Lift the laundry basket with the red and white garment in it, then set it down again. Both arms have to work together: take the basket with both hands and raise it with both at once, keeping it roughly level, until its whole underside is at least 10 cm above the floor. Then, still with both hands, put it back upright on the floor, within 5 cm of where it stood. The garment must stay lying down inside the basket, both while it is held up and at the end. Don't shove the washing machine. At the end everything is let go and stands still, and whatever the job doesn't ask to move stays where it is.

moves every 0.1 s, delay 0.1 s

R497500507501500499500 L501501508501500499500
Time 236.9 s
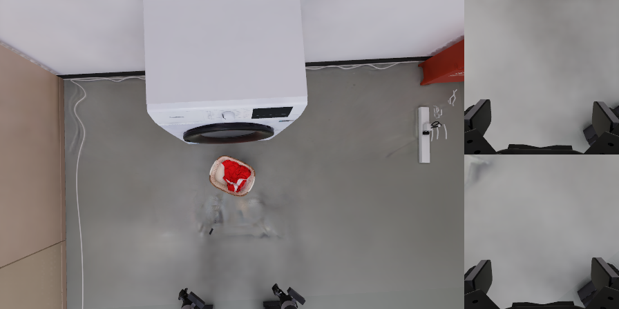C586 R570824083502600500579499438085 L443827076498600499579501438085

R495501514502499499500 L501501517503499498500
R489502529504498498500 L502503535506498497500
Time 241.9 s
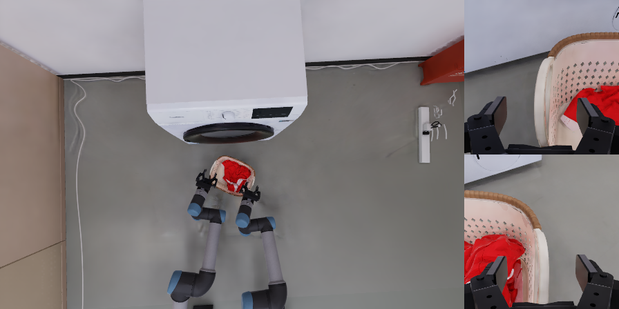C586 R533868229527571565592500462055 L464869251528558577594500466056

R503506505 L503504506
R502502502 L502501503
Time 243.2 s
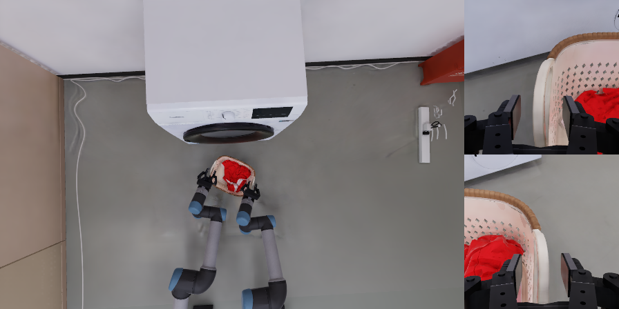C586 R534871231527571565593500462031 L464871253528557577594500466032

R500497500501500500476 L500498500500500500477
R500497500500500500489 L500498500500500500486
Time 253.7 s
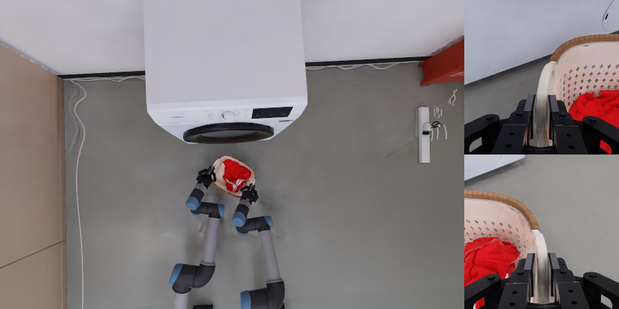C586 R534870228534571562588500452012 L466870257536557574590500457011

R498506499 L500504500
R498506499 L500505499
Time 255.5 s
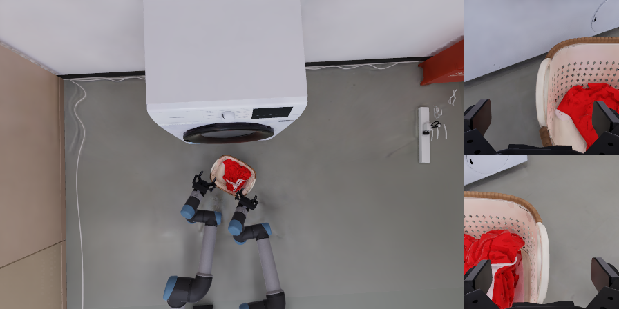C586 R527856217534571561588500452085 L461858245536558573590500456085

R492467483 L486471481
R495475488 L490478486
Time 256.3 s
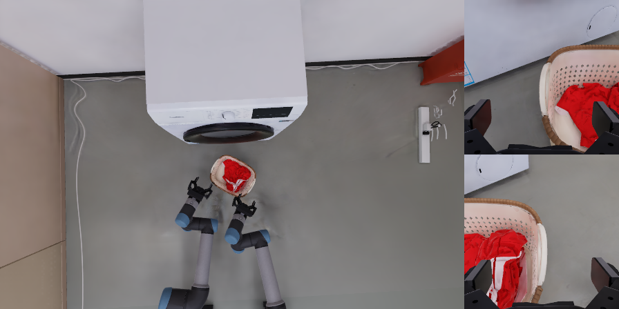C586 R524845211534571561588500452085 L457848238536557573590500456085

hold
hold
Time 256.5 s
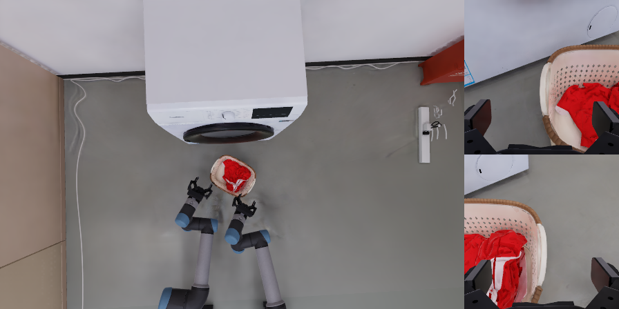C586 R524845211534571561588500452085 L457848238536557574590500456085

hold
hold
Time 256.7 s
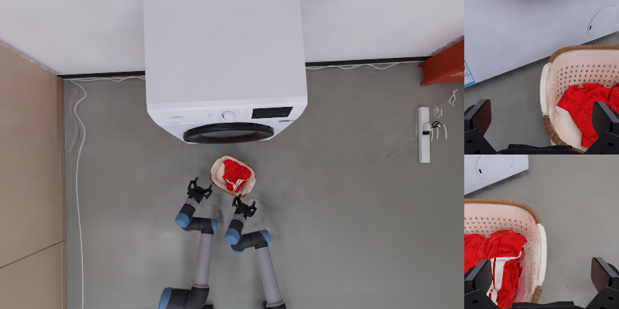C586 R524845211534571561588500452085 L457848238536557574590500456085

hold
hold
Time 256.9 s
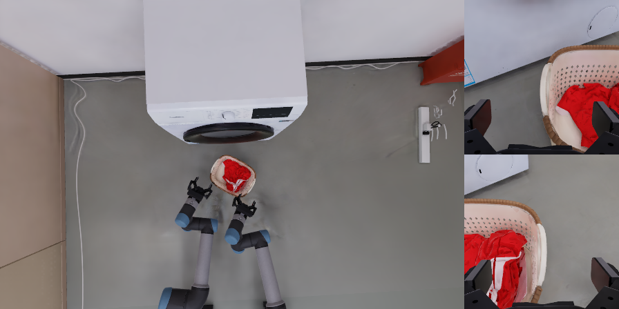C586 R524845211534571561588500452085 L457847238536557574590500456085

hold
hold
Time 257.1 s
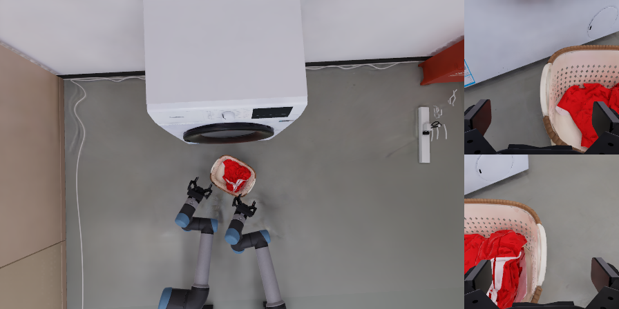C586 R524845211534571561588500452085 L457847238536557574590500456085

hold
hold
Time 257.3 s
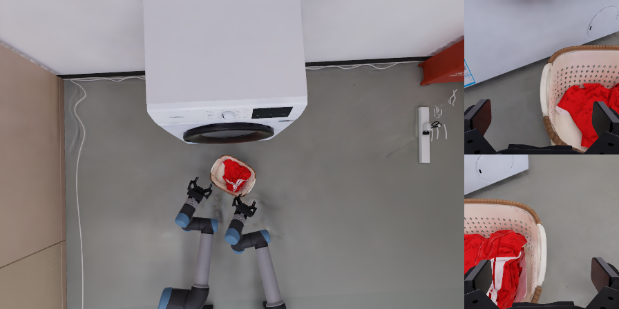C586 R524845211534571561588500452085 L457847238536557574590500456085

hold
hold
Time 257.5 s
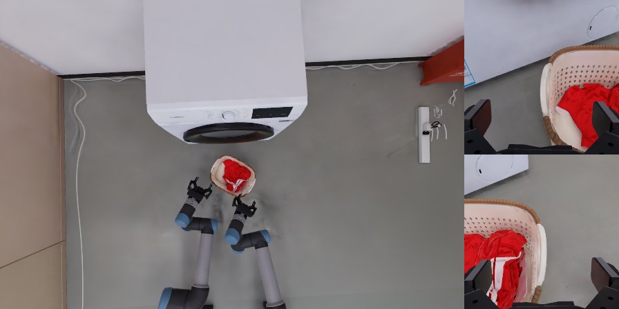C586 R524845211534571561588500452085 L457847238536557574590500456085

done
